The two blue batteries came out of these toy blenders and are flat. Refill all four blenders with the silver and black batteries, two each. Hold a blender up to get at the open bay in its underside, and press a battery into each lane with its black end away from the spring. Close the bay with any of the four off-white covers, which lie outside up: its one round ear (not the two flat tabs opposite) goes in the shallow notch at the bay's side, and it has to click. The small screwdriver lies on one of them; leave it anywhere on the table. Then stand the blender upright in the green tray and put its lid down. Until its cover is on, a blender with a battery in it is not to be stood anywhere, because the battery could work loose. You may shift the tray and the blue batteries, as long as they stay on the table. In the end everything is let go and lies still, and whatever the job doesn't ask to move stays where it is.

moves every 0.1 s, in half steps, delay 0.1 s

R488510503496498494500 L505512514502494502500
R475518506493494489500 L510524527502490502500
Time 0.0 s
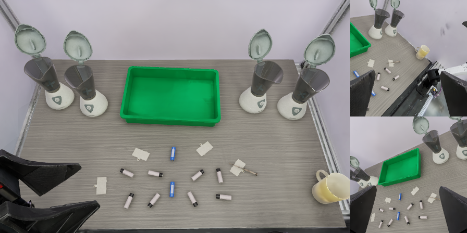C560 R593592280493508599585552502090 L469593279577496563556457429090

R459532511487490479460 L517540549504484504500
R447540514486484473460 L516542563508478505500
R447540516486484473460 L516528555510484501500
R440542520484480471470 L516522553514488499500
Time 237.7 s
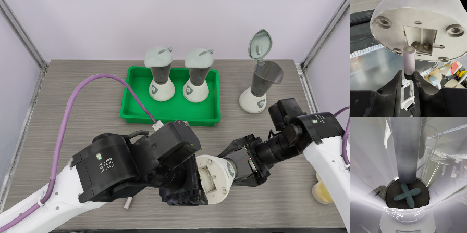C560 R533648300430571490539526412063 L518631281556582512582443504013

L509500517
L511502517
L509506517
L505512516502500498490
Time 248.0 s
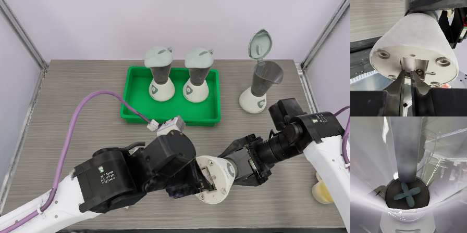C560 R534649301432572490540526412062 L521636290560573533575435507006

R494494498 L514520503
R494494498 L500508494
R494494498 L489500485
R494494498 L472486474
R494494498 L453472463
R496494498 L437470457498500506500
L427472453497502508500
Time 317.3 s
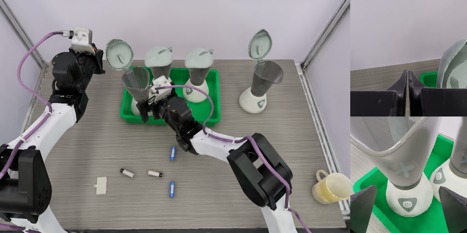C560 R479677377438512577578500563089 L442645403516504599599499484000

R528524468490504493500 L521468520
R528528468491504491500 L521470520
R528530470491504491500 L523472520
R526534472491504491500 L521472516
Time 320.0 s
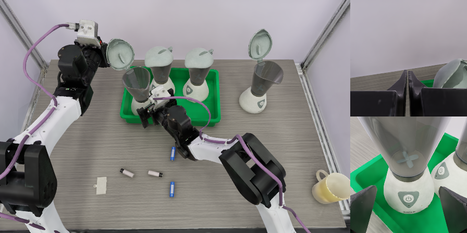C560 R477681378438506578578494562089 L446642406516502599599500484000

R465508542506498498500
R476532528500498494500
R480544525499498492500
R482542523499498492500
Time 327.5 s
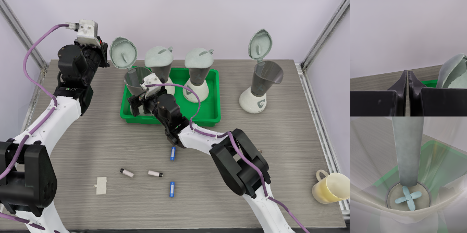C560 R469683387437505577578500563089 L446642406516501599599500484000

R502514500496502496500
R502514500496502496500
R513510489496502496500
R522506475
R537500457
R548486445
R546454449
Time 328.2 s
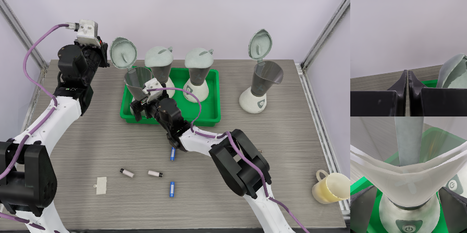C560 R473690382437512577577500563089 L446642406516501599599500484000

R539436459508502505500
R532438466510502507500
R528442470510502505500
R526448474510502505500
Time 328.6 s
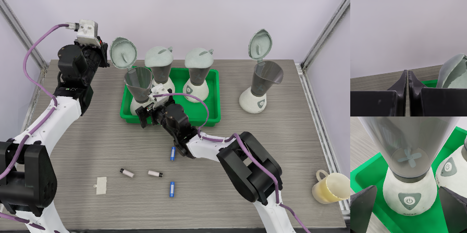C560 R477687376437512577577500563089 L446642406516501599599500484000

R524450478508502505500
R521452479508502505500
R521452481508502505500
R521452481510502505500
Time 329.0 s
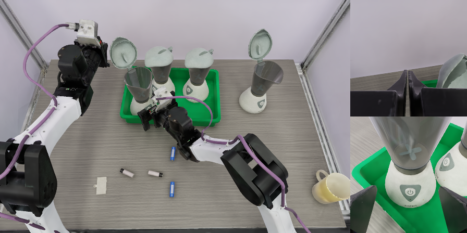C560 R479686374437512577577500564089 L446642406516501599599500484000

R521454481508502505500
R517456485508502505500
R513456491508502505500
R510458495508502505500
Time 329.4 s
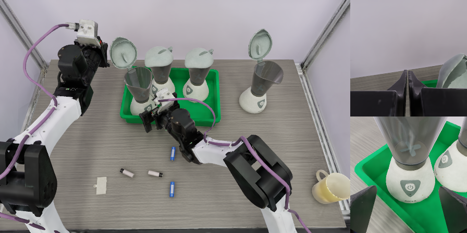C560 R481685372437512577577500564089 L446642406516501599599500484000

R510462495508502505500
R510462495508502505500
R510462495508502505500
R508464495508502505500
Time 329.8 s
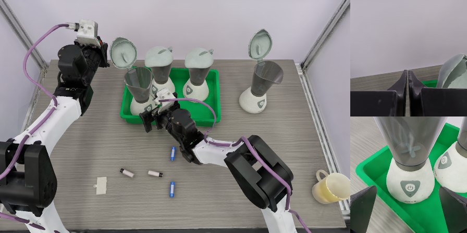C560 R481683372437511577577501564089 L446642406516501599599500484000

R506472498506502502500
R504488500
R504506500
R502514500
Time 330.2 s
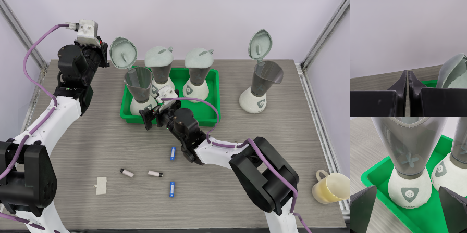C560 R482678371437506577578500563089 L446642406516501599599500484000

R502514500
R500512500
R500512500
R500512500
R500510500
R500512500
R500510500
R500510500
R500510500
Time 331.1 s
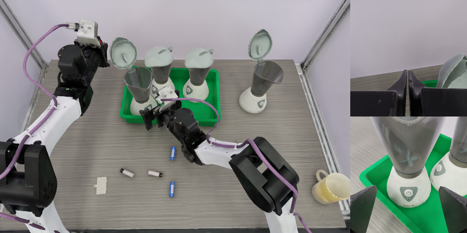C560 R482679371437507578578500563089 L446642406516501599599500484000

R500508500
R500506500
R500506500
R500504500
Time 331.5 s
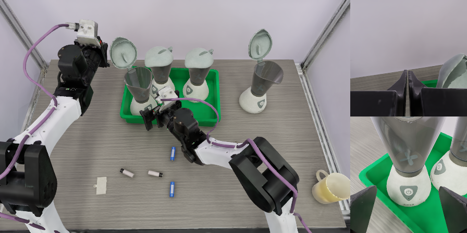C560 R482679371437507578578500563089 L446642406516501599599500484000

R498504500
R518500499498498500500 L509500491
R538494499496494500500 L515500481
R564498506492490497500 L526500470
R583488518492484499500 L531498458
R586468528494484504500 L527486454
R585464524496480506500 L524464450506498498500
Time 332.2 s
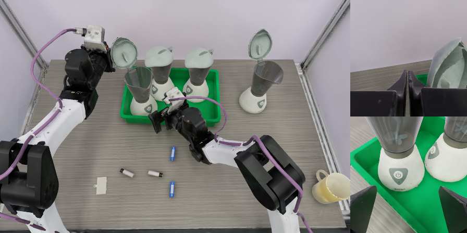C560 R493684374436515575576501565089 L451648403518506598598500482000

R575476511492476505500 L524452448510498499500
R566486503492474505500 L521456451510498499500
R568490497489472507500 L521464453508496499500
R575488493489472507500 L519470457508496499500
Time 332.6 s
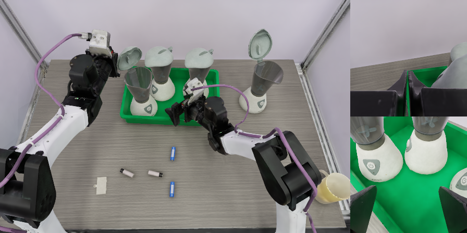C560 R506685378431518570572506569089 L456644398518505598598500482000

R575484491489474509500 L515474459506496498500
R577478485491474509500 L509474463506496498500
R574474479491472511500 L504472468506496498500
R570474473491472511500 L500472472506496498500
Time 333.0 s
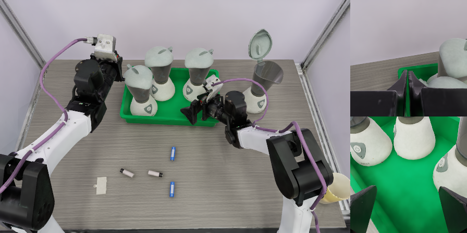C560 R519687379425520563566513574089 L459644394518505598598501482000

R574472467491474513500 L501470464506498500514
R577472461491474513500 L503468454504498502506
R573470457491474513500 L502464448502498504505
R570462447495476514500 L516474441497500512519
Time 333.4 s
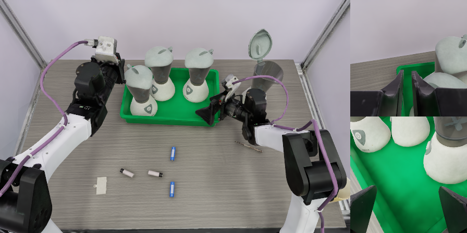C560 R532687377420520557560521577089 L460642390518504598598501482003

R567458435497476514500 L527494434491502519525
R561458424497478514500 L533520430484504527520
R532446418506486506500 L541542429480506533500
R504440410514494501500 L539554431477506538500
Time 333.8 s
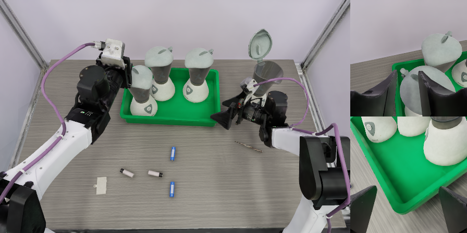C560 R544684369417517553555526579089 L468640382521508597597509478028

R487446423516498497500 L526548444480502533500
R472448440523506494500 L526550442479504537500
R471456462529518490500 L526552440479506539500
R480474473523520492500 L516540447484504533500
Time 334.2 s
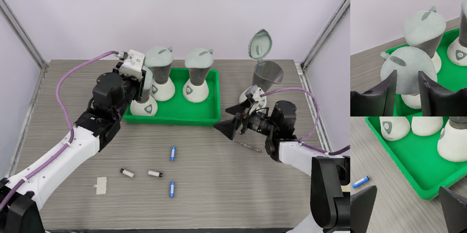C560 R540678357418516554557520580089 L475647375524521595594521472028

R505478490523530492500 L522540441482508535500
R533476512527540492500 L522542439481508539500
R537482515521536493500 L512532449484506533500
R550486524518532497500 L516526449486508531500
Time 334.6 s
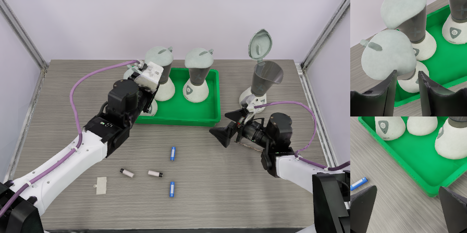C560 R541679354427516566568513572089 L482655367526534591587533463028

R566486537516528499500 L509520455486506529500
R583494542512528499500 L513516455488508529500
R597508543508528501500 L519514453486510529500
R597518541504524500500 L521514455486512529500
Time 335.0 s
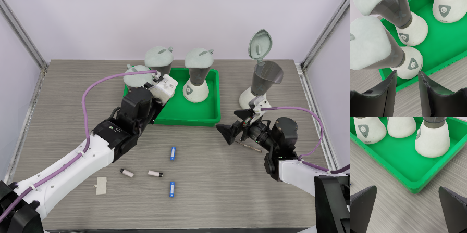C560 R550678359436513575577509564089 L486659361526543586580540455028

R594520537504520500500 L519518457484510529500
R566510527504512500500 L508518469488506523500
R566498527508510501500 L508526467486508525500
R568490527512508501500 L506532466484508527500
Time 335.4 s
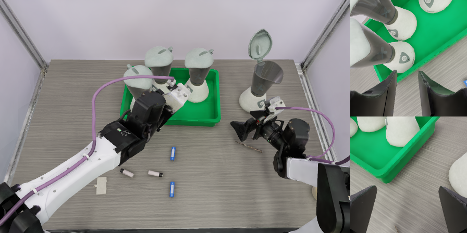C560 R564684363445516582584511554089 L491661355527551582573545448028

R584488532514510499500 L513532463482510529500
R568484529514506499500 L510522469486508523500
R568474531516506497500 L506524466484510523500
R570468533518504495500 L502526466484510525500
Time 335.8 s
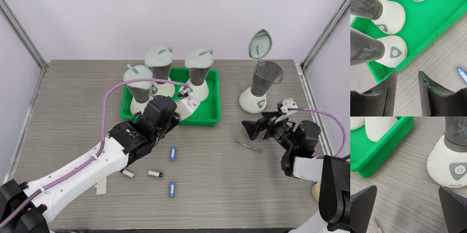C560 R575686365452515586587511547089 L494665351526559576565548441028

R584468536521506493500 L507528462482512527500
R572472531518506495500 L506524468484510523500
R555474548519506493500 L505530462482512525500
R539472567519504493500 L503530460480516527500
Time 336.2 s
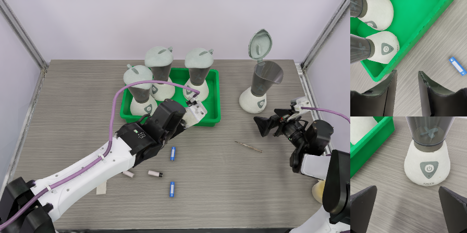C560 R586686368457512590590509542089 L497668346525566570556549434028

R533470576519504491500 L503528460480516527500
R526472556515502493500 L507536452474522528500
R516476531512502495500 L506544444470526532500
R511478517510502495500 L502550438465530536500
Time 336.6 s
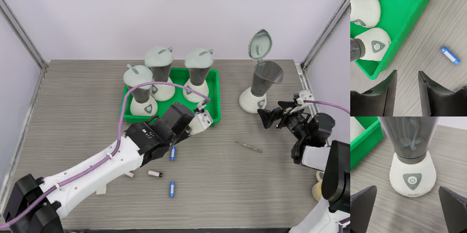C560 R589685376458509590591505542089 L499672342523575562545549425028

R509478515508502497500 L499554434463532538500
R509480515508500497500 L491552431461534537500
R509480515508500497500 L483550433461534537500
R507482513508500497500 L477546432459534537500
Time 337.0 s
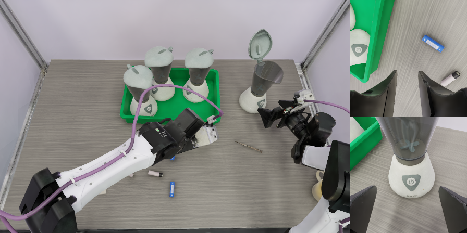C560 R589683377458508590591504542089 L501680334518586547526542413028

R505488508 L473544432459536537500
R504496504 L469544432457536537500
L465542429457536537500
L461540431455536535500
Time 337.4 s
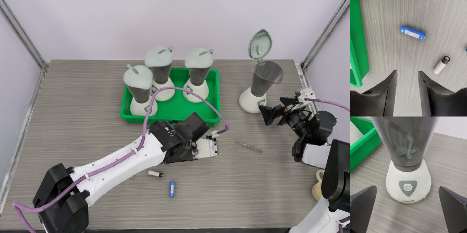C560 R590682378458507591591502542089 L499686328510595530506530405028

L461536433458534533500
L464526443464528526500
L467524452470524522500
L473520458475518516500
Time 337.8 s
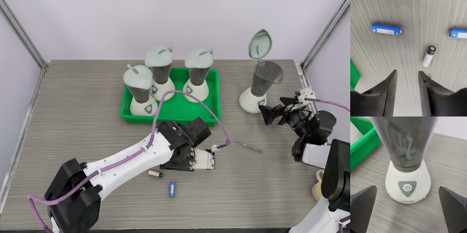C560 R590682378458506591591501542089 L496691322502599516491516402028

L475520462477516514500
L476522464479512515500
L474522464479512515500
L474522464479510515500
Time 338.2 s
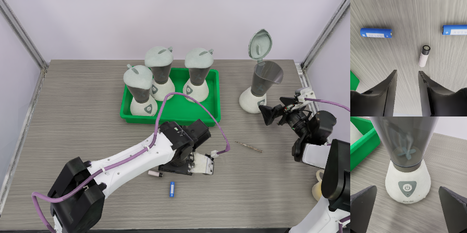C560 R590682378458506591591501542089 L495693321500599511485511402028

L473522462479510515500
L473520462481508515500
L474516466483508513500
L474512466483506513500
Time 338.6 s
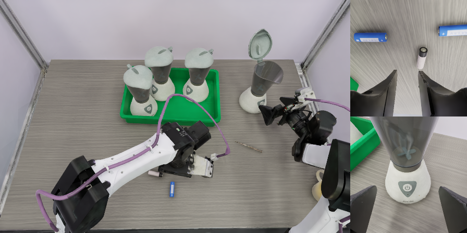C560 R590682378458506591591501542089 L495695320499600509482508402028

L472512468483504511500
L472512468485502511500
L472510468485502511500
L474508472487502511500
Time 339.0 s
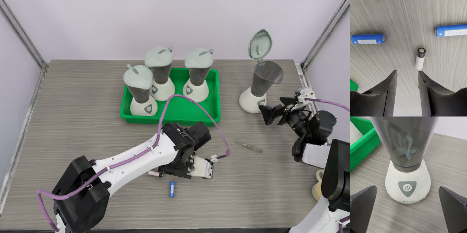C560 R590682378458506591591501542089 L495696319498600506481506402028

L481504479489502509500
L489502487494500506500
L494502494
hold
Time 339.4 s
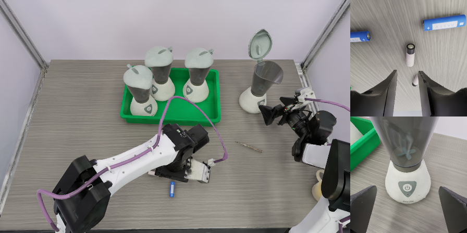C560 R590682378458506591591501542089 L492696316494600501480500402028

hold
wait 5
R486506525 L504520500502502498500
R474512550 L504538500
R472516556 L506544500
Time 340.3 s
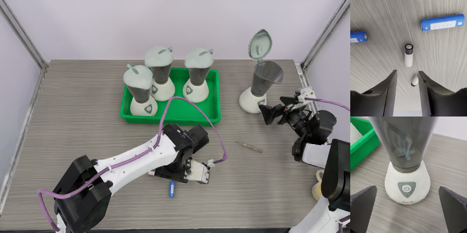C560 R590682381458506591591501542089 L491698315493600501480499402028

R466518554 L510538505
R471516544494504502500 L513530511504502494500
R479510543496504502500 L511522511504502494500
R481510539494504502500 L509520511504502494500
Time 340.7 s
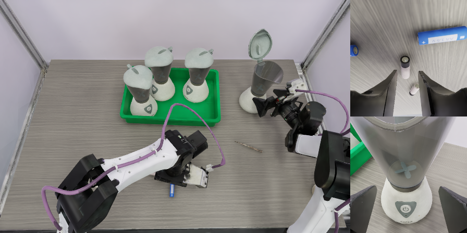C560 R585682389458505590591499543089 L491703315493600500479499402028

R486516523494504504500 L507514509
R489518517492504503500 L505510508
R487518515492502503500 L505508508
R487514517494502504500 L505506508
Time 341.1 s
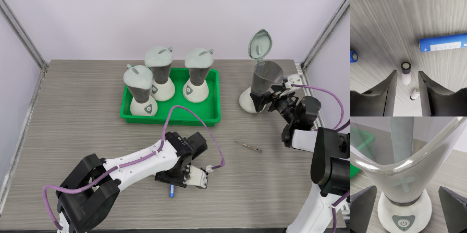C560 R584683393459505591591499542089 L492705315494600501479500402028

R485514519494502504500 L506506506
R483516517494502504500 L504506506
R483516517494502504500 L504508506
R485514513494500504500 L504508506
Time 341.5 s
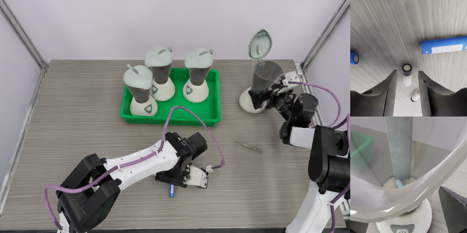C560 R583683396459505591591499541089 L492706315494600501479500402028

R489512507494500504500 L504506506
R492512501492500503500 L504504506
R492512499494500504500 L504502506
R492512499494500504500 L504500506
